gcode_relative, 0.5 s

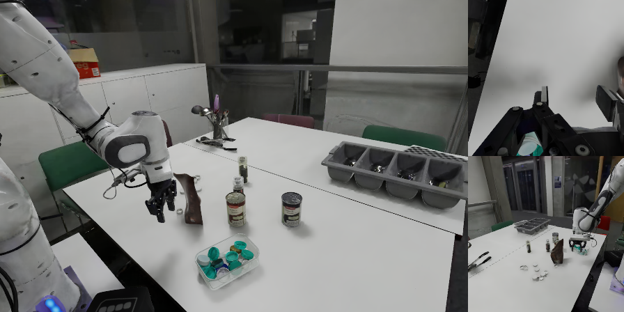R 356 -23 130, 1 0 -100, 92 40 1, 56. Camera 30 -659 636, 66 63 -42, 67 -74 -6

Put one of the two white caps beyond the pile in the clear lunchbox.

G91 G1 X10.6 Y61.4 Z-2.6 A-0.2 B0.1 C10.4 S55.5
